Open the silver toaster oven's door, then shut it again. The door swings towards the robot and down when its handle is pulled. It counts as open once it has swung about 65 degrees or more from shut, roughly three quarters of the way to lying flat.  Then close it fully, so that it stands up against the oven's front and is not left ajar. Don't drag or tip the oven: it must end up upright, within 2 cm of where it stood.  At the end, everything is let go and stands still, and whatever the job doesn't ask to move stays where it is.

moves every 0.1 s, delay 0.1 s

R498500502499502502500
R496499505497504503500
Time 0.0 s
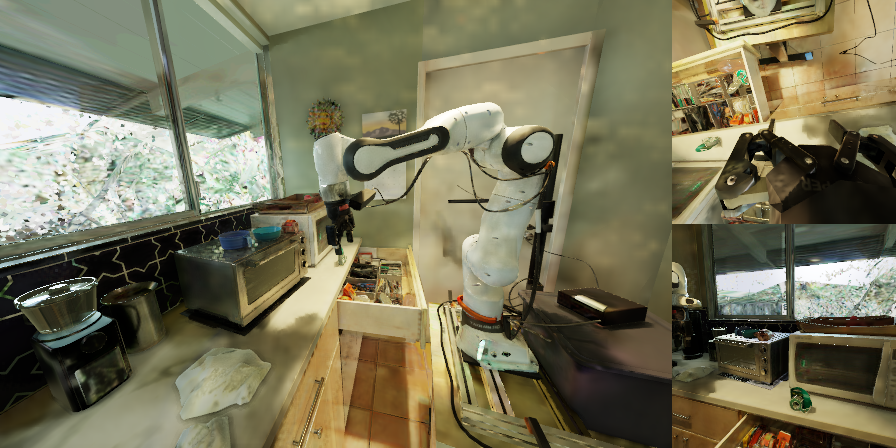C513 R504561417512599510454515413088e615489404

R491498511493509508500
R488497517488515511500
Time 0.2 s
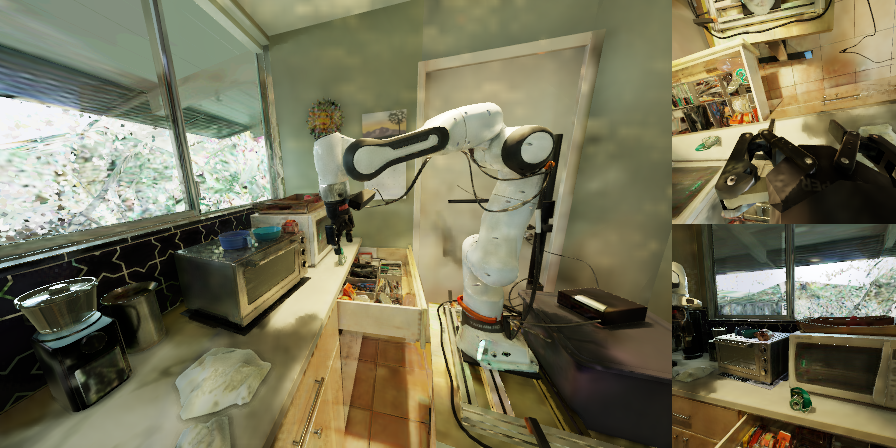C513 R503561417511599509452513413088e615489404

R483496524484521516500
R481494529481525519500
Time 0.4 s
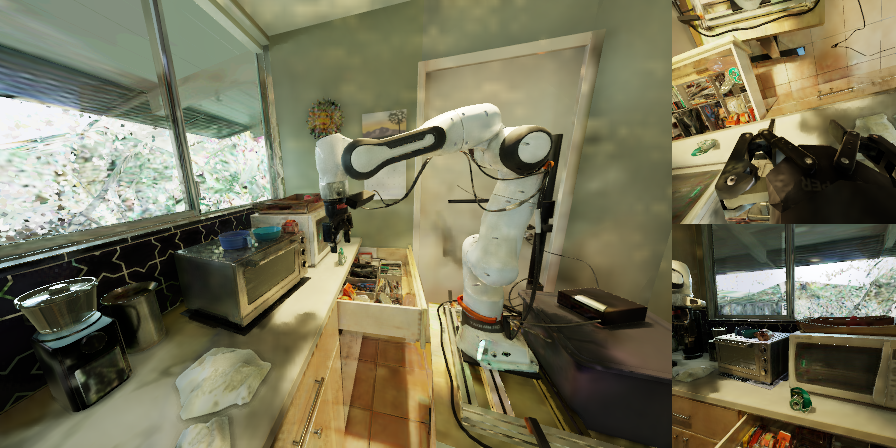C513 R499561421504600500444502417088e616489405

R479493531479527522500
R478493531479528522500
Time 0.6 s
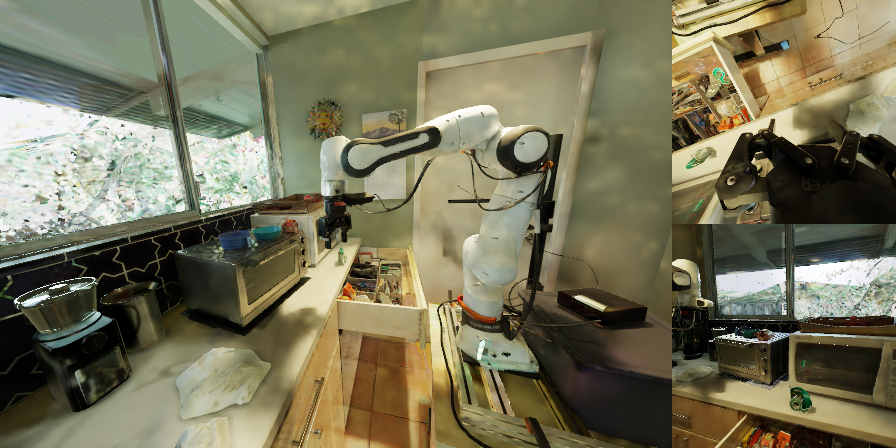C513 R496561425495600493437491423088e617489405

R477494530479528522500
R476494528479528522500
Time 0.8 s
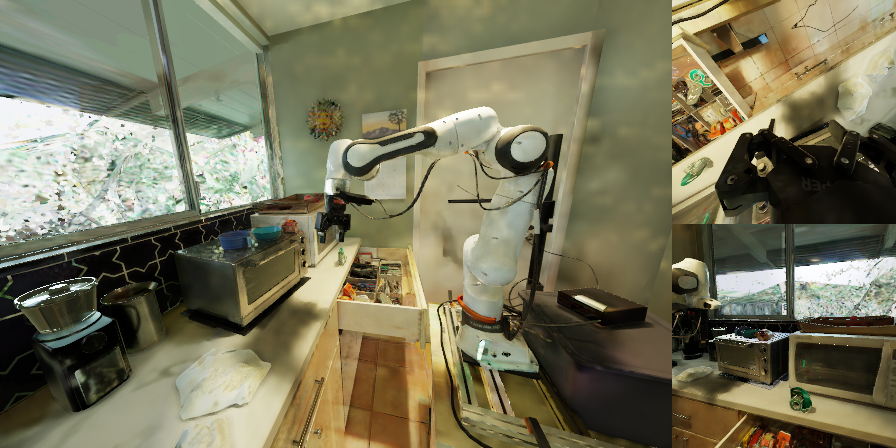C513 R491560430482597483429475434088e618489406

R475495528479529522500
R475495529479529522500
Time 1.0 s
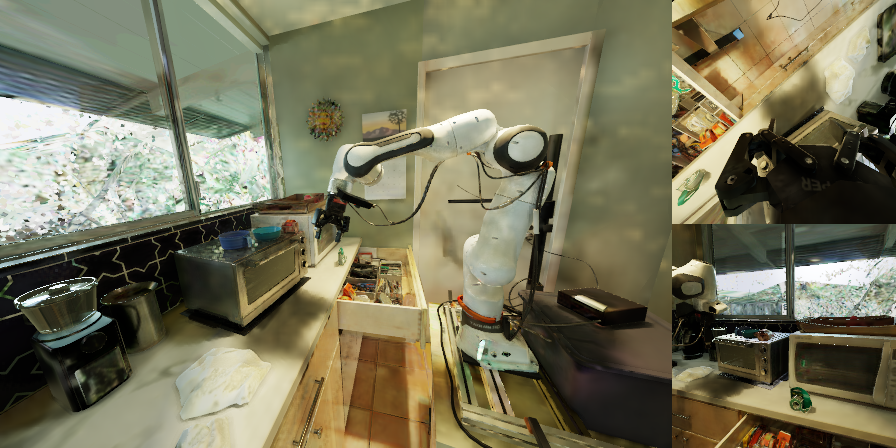C513 R486560435468592476424460448088e619489407

R474496529479528522500
R473496530479527522500
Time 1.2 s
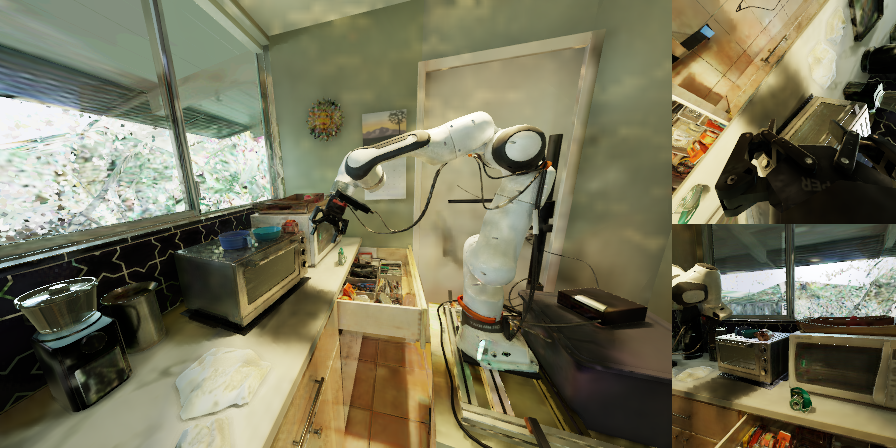C513 R481559440454584473423447465088e620489407

R472497529479526522500
R469498530479526522500
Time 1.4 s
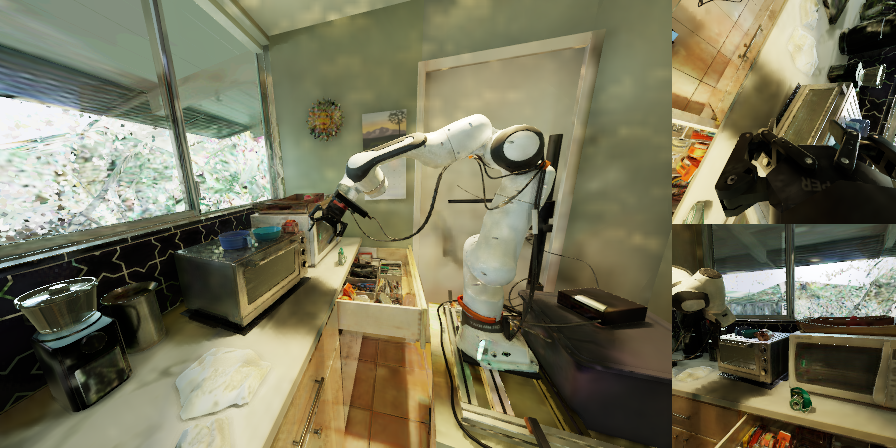C513 R477558444440575472426435483088e620489408

R470500528482523520500
R471502526484520518500
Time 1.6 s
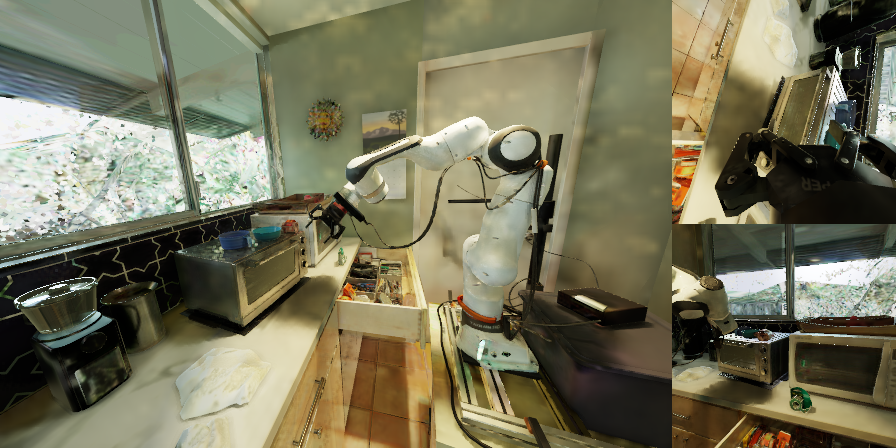C513 R471558450426561474435424505088e618489410

R477502520489515513500
R482501516492511509500
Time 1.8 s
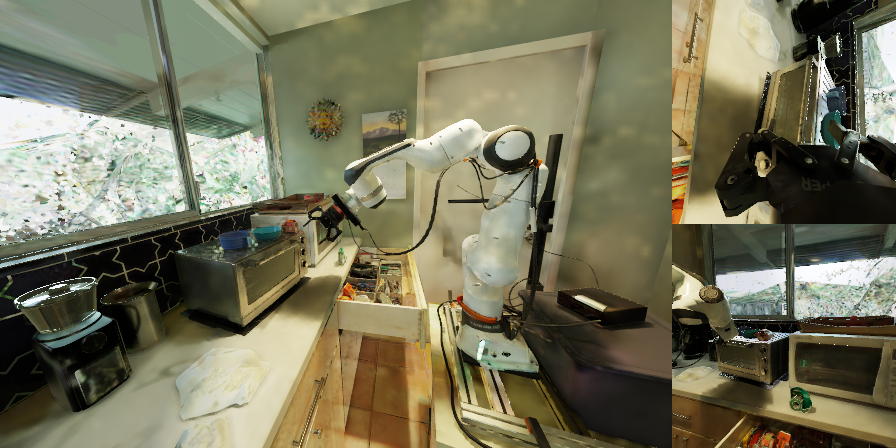C513 R468559453419554477442420517088e616489412

R488498510496506506500
R491494507498503504500
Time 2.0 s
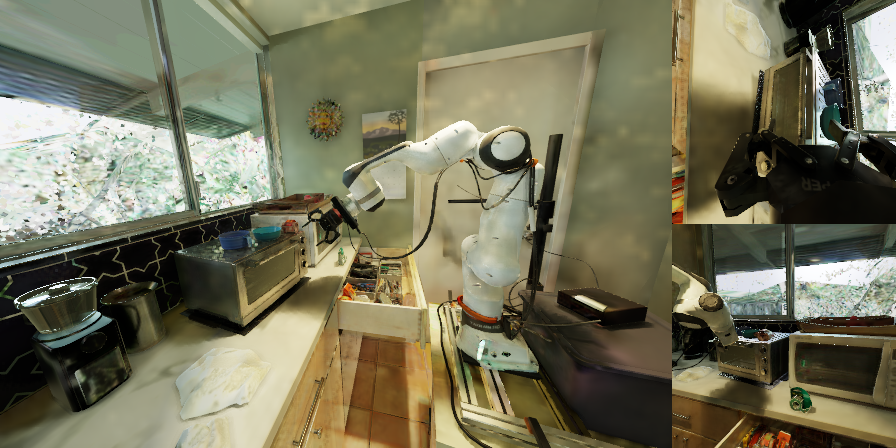C513 R467560454417552478444420521088e615489412

R493493506500501503500
R494493505501501503500
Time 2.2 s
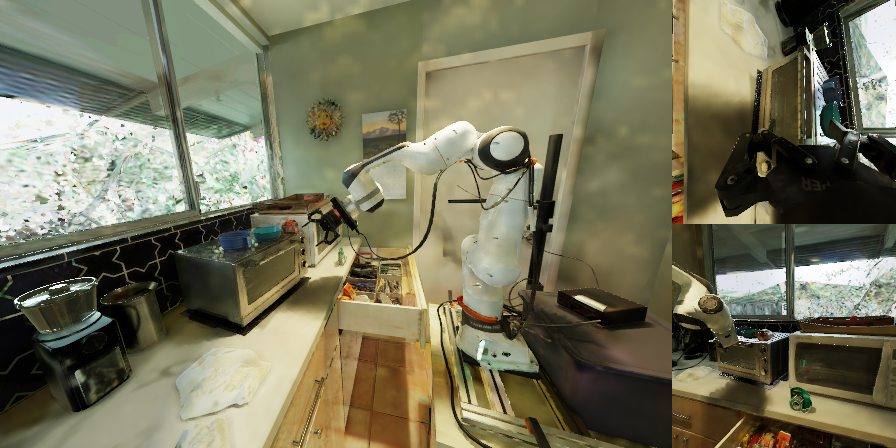C513 R467560454416550479445419523088e614489413

R494494504
R494495504
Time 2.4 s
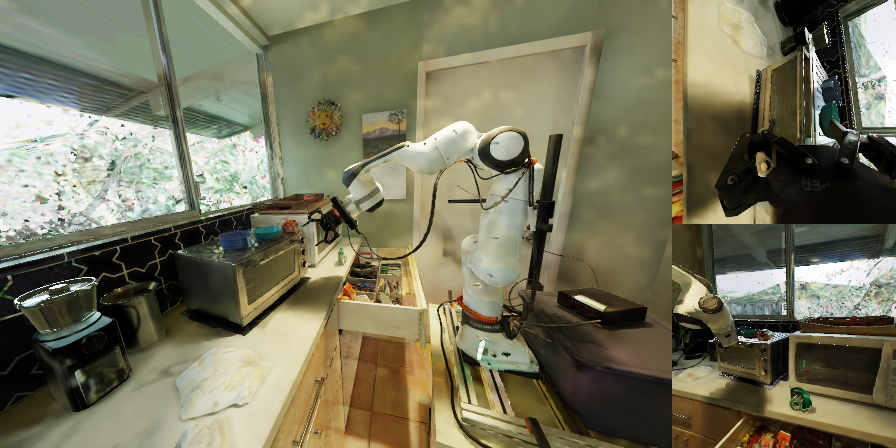C513 R466559454416550479446419523088e614489413

R495496503
R496498503
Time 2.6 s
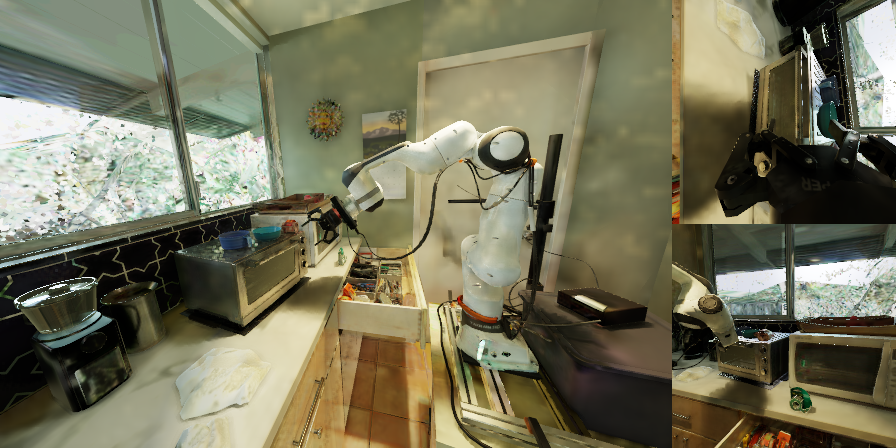C513 R466558455415549479447418523088e614489413

R497499502
hold
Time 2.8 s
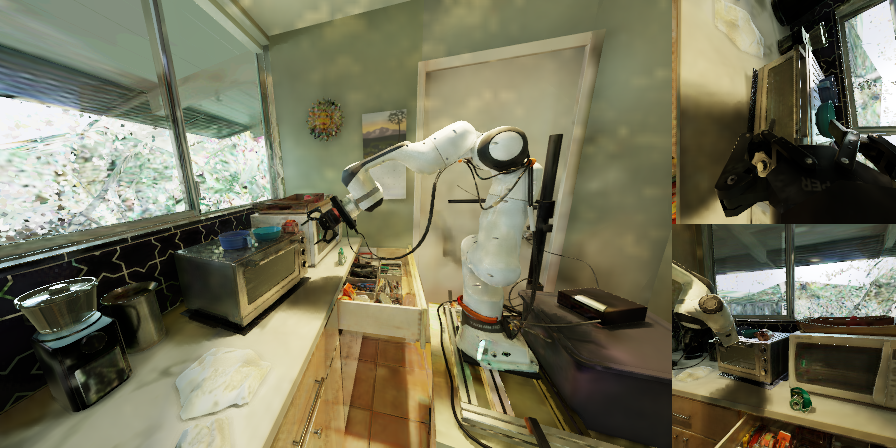C513 R465558455415549480448418523088e614489413

hold
hold
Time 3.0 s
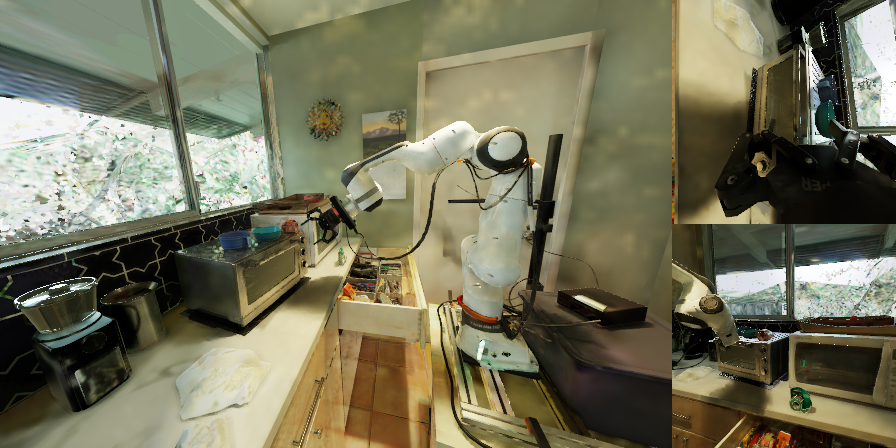C513 R465558455415549480448418523088e614489413

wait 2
R497502499
R492503499
R480508497
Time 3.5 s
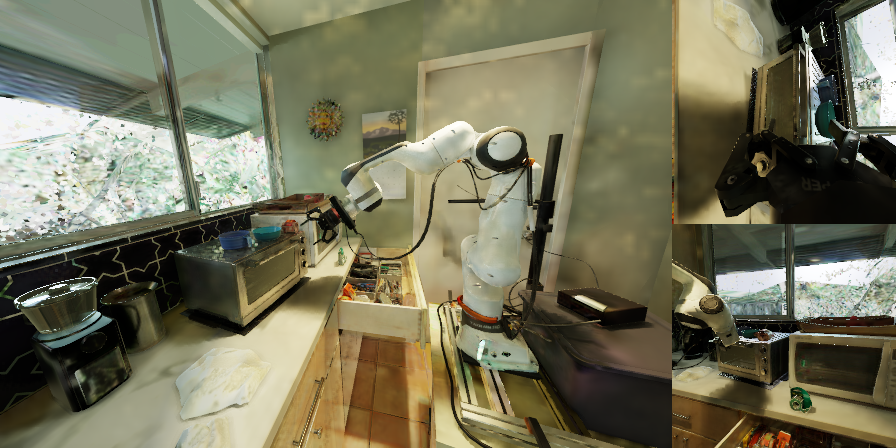C513 R464558455415548480448418523088e613489413

R469513496
R460519495
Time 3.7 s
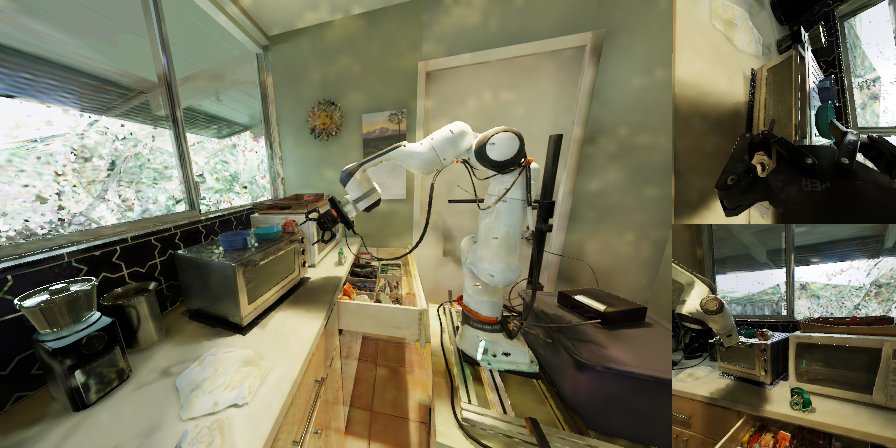C513 R461559455415548480448418523088e610489414

R455524494
R457524494500500499493
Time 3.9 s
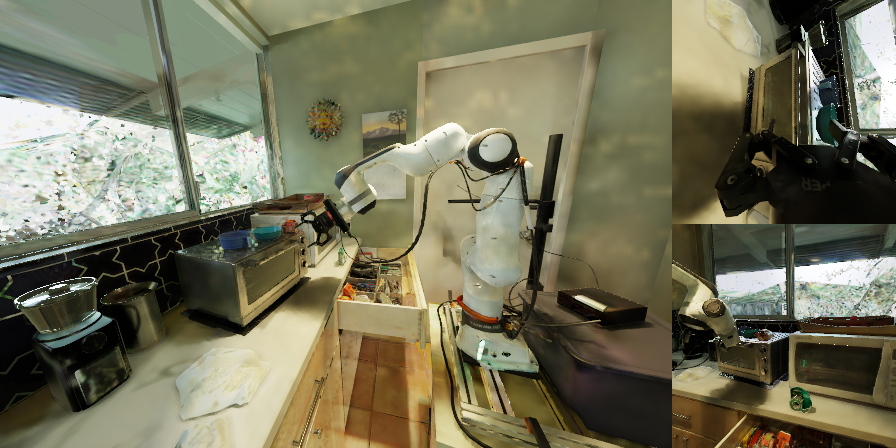C513 R457561454415548479448418523088e606489415

R460523495500500499493
R470516497500500500480
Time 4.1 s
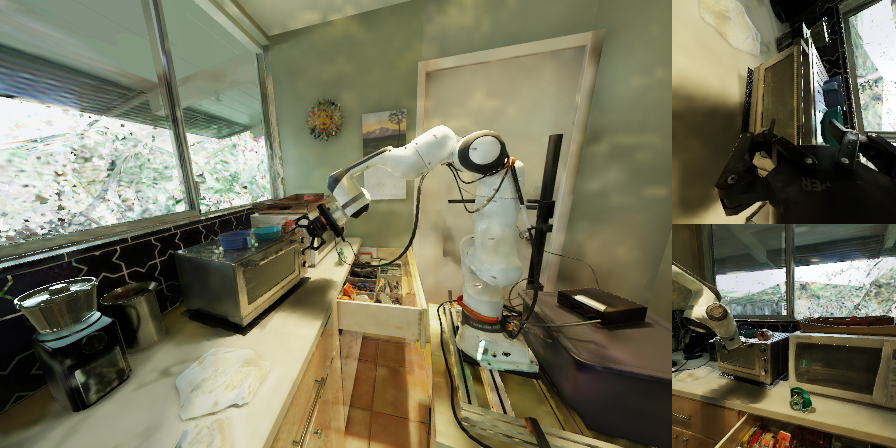C513 R452565452415548479448418523084e600490416

R478510499500500500486
R487504500500501500473
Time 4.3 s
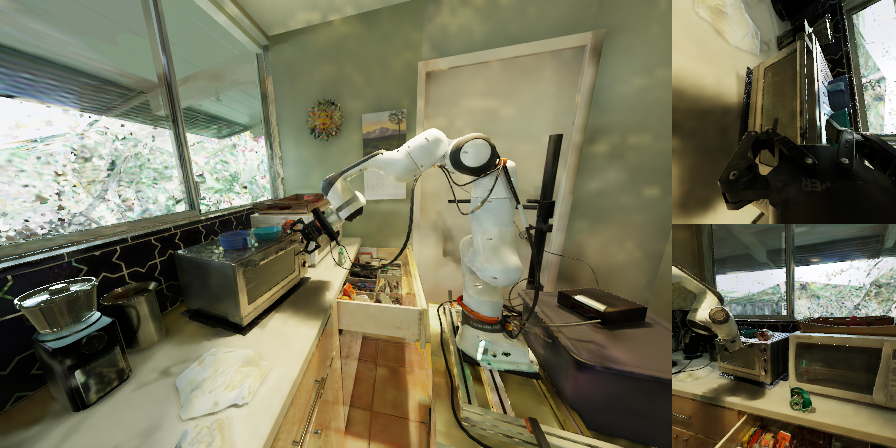C513 R446569451415549479447418523069e595492417

R492500501501501500482
R496498500501501501470
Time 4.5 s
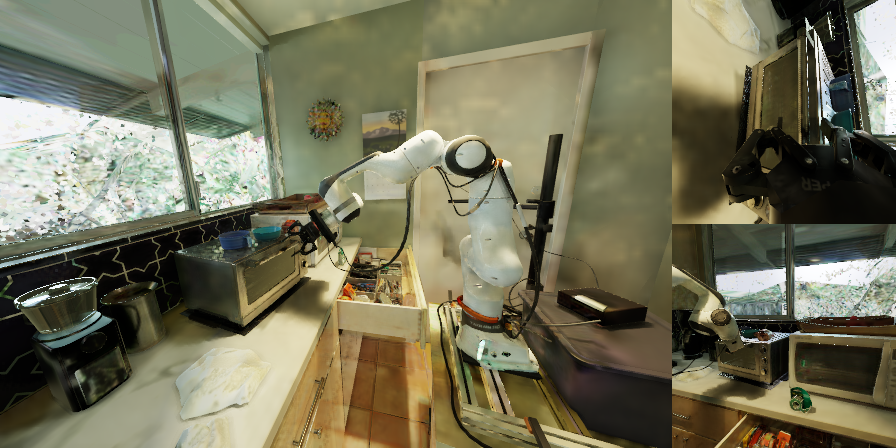C513 R445569452415549479447418523063e593492418

R497498499500500501478
R498499499500500500460
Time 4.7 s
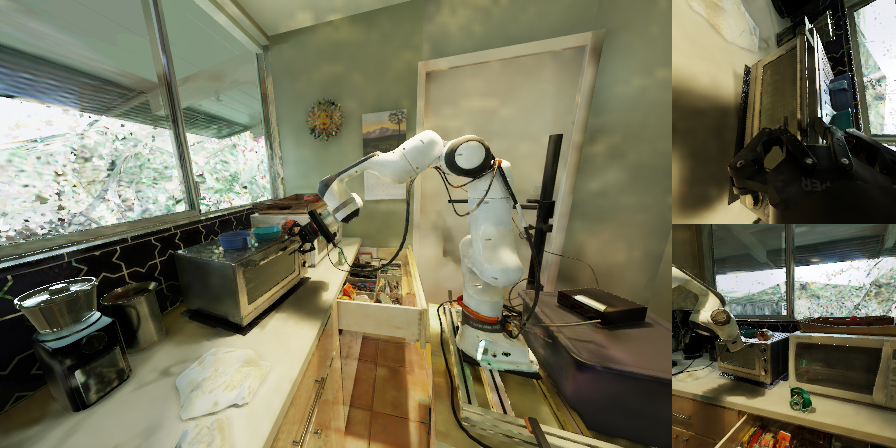C513 R445569452415549480448418523041e593492418

R498499499500500500460
R499499499500500500463
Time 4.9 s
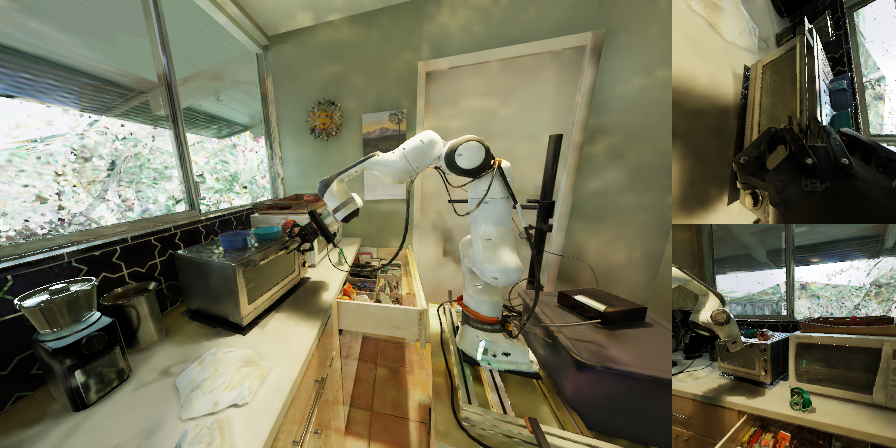C513 R445569452415549480448418523034e593492418

R499499499500500500468
R499499499500500500477
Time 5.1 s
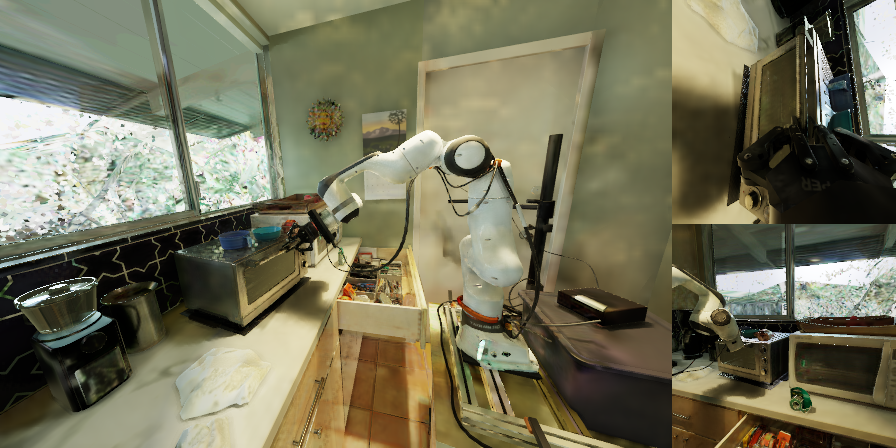C513 R444569452415548480448418523019e592492418

R500500499500500500481
R500500499500500500481
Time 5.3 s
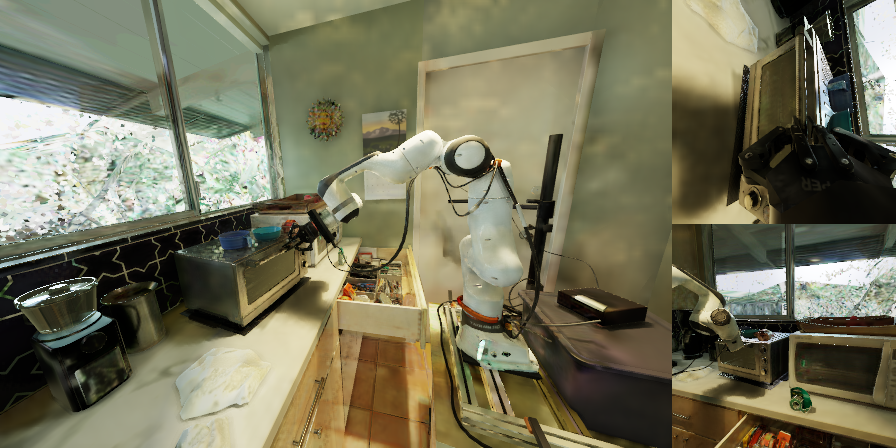C513 R444569452415548480448418523019e592492418

R503500498500500500481
R506501497
R513503494501500502490
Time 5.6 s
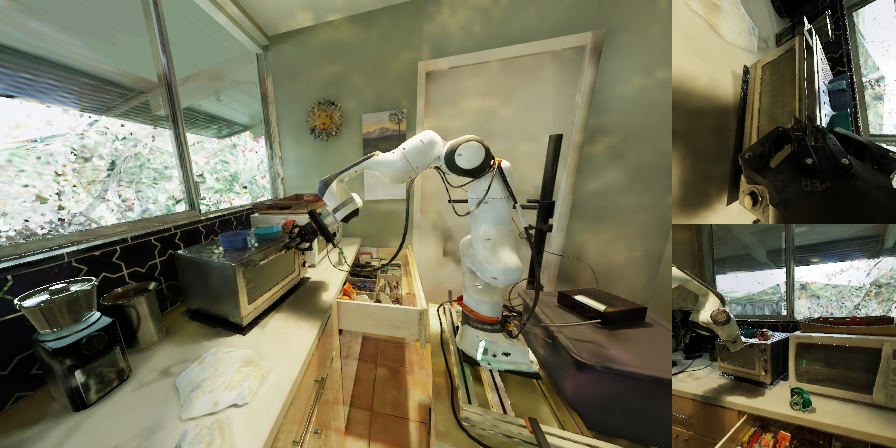C513 R444569452415548480448418523019e592492418

R521505490502500504490
R533510485502499505490
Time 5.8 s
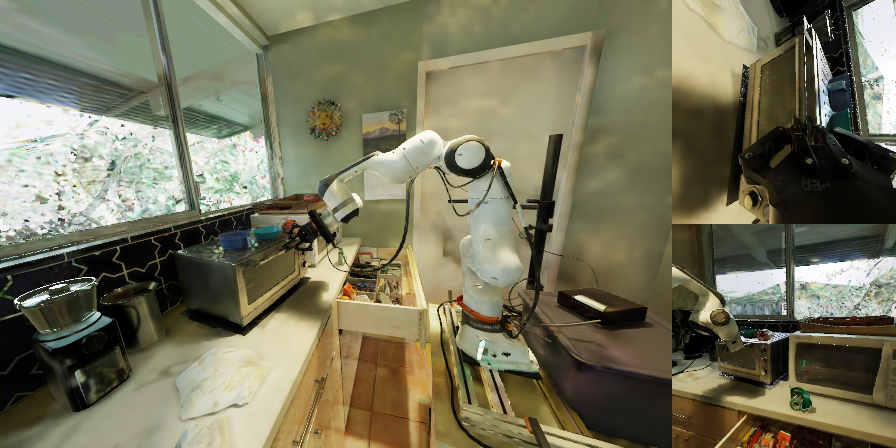C513 R444569452414547480449417523019e593492417

R542514481503499506490
R549520478503499506490
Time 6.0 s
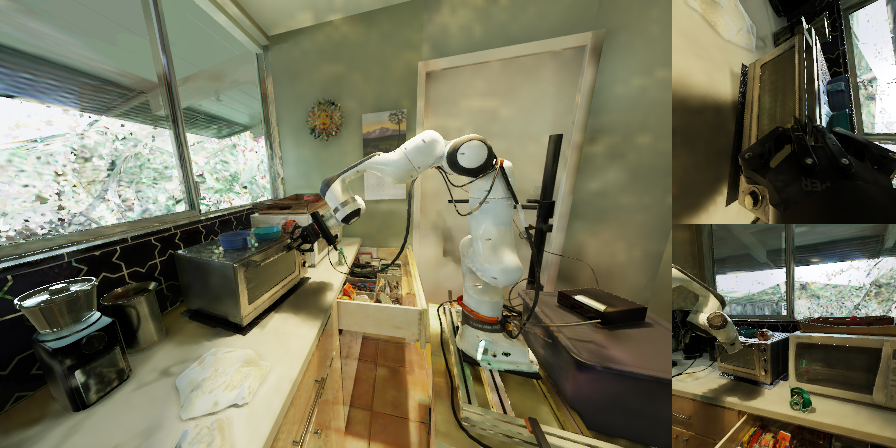C513 R446569451412544482452415522019e594492417

R554526476502498506490
R555532475502498505490
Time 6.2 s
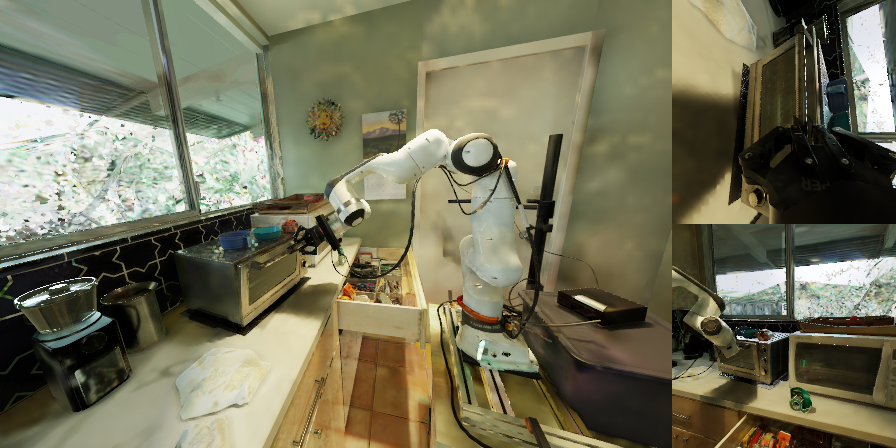C513 R450571449410541484456412520019e597491416

R555537476502497505490
R551542477502497506490
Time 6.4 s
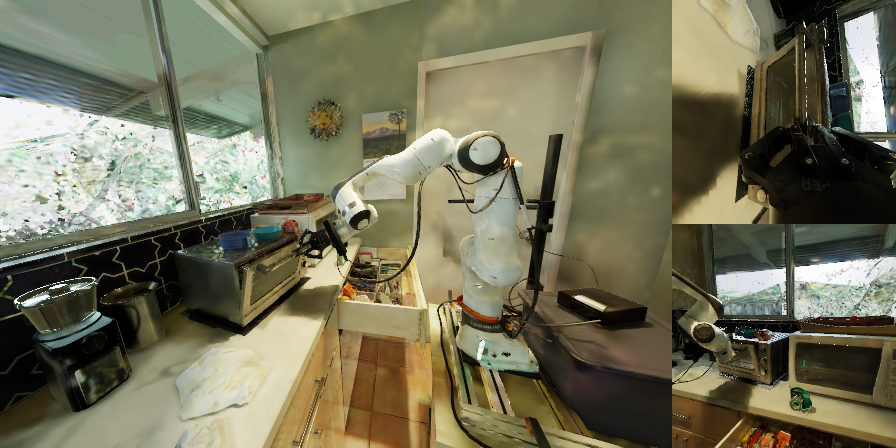C513 R455574447409538484459411519019e601490415

R548545478502497506490
R544549481502498506490
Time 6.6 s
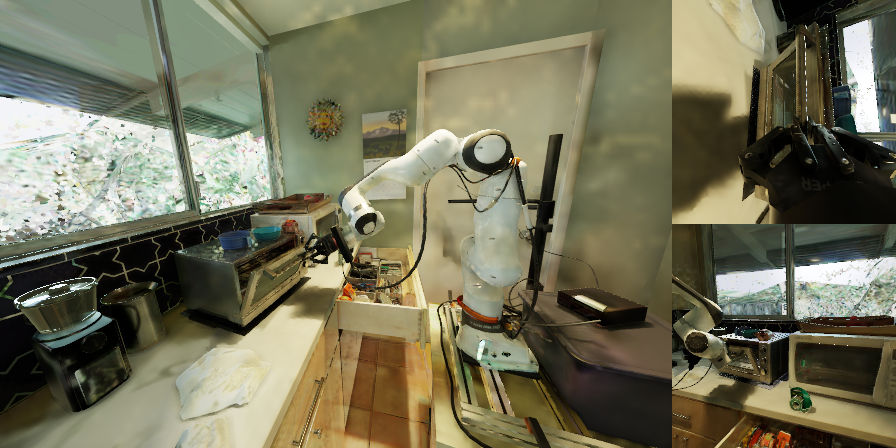C513 R462579444407534484464408516019e604490415

R541551482502498505490
R535554484502498505490
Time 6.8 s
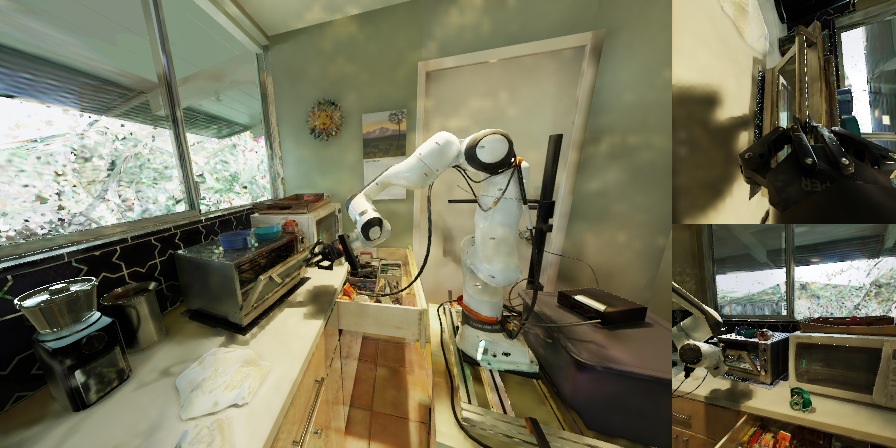C513 R466584442406530485468407515019e605489415

R531555487502498505490
R524555490502499506490
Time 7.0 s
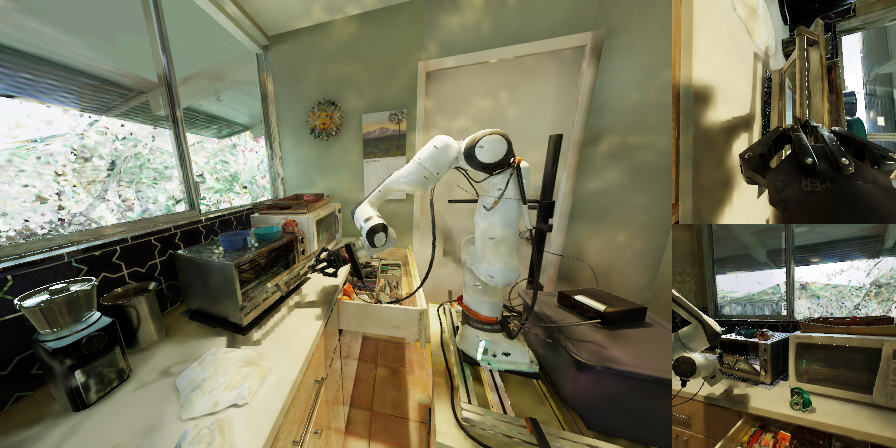C513 R470591440405528485470405513019e604490415

R519556492502499506490
R513552495502499506490
